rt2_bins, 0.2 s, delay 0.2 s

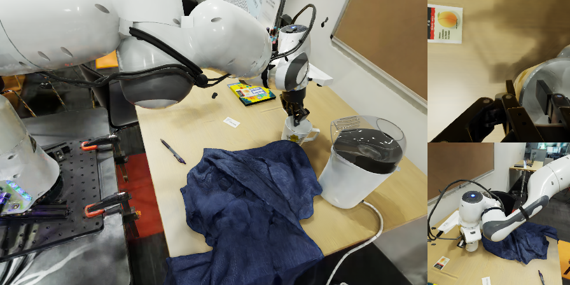R 815 32 73, 31 -8 -95, 1 -100 9, 31. Camera 250 -470 649, 31 61 -73, 93 -37 9

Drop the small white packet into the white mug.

0 128 128 128 128 128 128 167
